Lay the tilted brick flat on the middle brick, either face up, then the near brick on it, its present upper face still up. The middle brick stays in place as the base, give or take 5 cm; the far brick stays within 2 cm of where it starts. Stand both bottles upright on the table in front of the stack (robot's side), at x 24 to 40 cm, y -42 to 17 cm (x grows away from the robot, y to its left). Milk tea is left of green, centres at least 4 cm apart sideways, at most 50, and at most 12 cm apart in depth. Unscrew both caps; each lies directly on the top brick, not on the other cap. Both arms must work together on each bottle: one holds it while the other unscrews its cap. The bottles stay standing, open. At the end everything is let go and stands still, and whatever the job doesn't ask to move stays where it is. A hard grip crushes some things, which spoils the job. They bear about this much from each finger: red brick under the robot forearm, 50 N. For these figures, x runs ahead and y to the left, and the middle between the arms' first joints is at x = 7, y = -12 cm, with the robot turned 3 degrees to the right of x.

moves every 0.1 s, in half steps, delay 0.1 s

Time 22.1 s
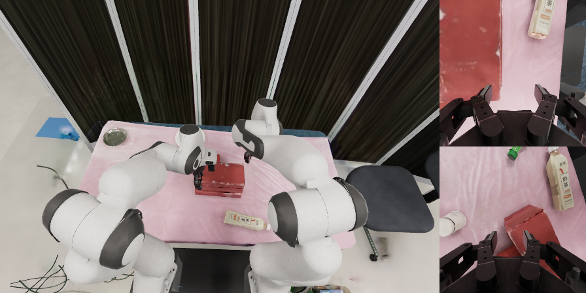C555 R540744400493599490447488416043e557635296 L484754372508599488498488401067e435633286

R499474515504522495507 L539510470507504508500
R498462523505522494507 L557512454510504511500
R498476513503512495500 L535506472506502507500
R498480513503514495500 L526510482504502506509
R498474519504522495500 L537518478505504509509
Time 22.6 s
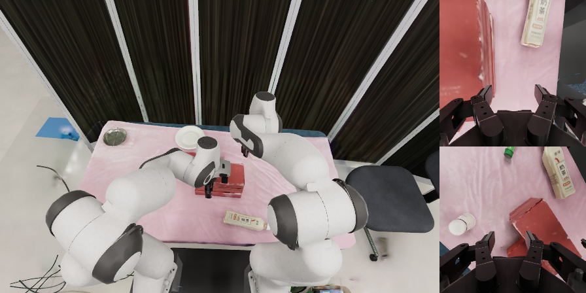C555 R539737404495600495434493425050e557634295 L494756364501600493495493400069e436634283

R494462526505524494500 L563524461507506512507
R498476513503512495500 L539514479506504507500
R500486509502508496500 L527514489504504506505
R499486511502514496500 L538520485505504509505
R499478515503516495500 L564530468505506513500
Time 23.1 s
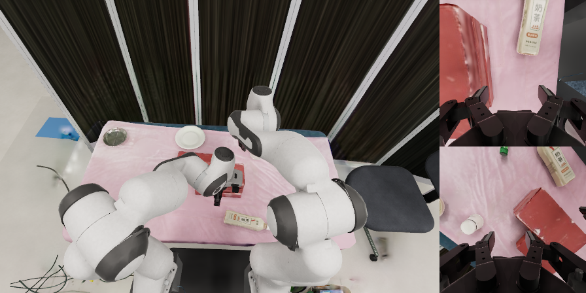C555 R538731408498600499423498436050e556634295 L504761357493600498491497400080e440634285

R498486508502508496500 L543518480503504508500
L530516492501502507500
R506504501 L539522488503504508500
R505502503 L565532471503506512500
R504500502 L541520484503504508500
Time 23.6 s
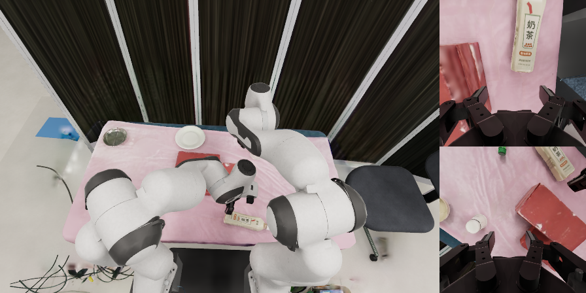C555 R537728409500600500420500441050e556634295 L517767351485599501487499401081e448634294

L530516492503502508500
L539520488503504508500
L565532471501506512500
L540522486501502507500
L529516494503502508500
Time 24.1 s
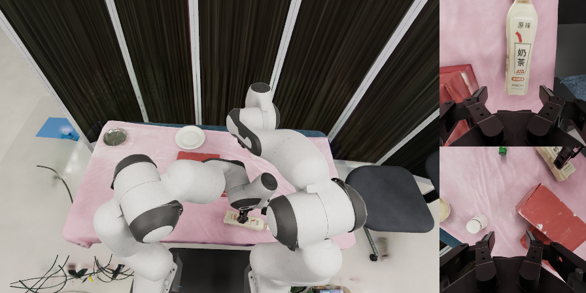C555 R537728410500600500420500440050e556634295 L529773345478597504483500402081e458637306

L531518490503504508500
L545526479500504509500
L537522487501502507500
L518510500
L512510497502502505500
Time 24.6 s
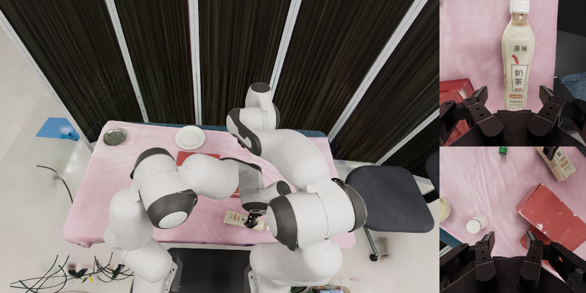C555 R537728410500600500420500440050e556634295 L538778342472596506480500402081e466642315

L512516494499502506500
L512518497499502506500
L511514501
L507510499503502504500
L506510496
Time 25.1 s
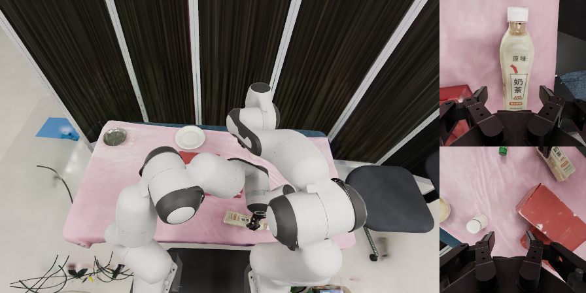C555 R538728410500600500420500440050e556634295 L540781341469595507478500402081e470645318

L509512495500502504500
L506508501
L503504504
hold
hold
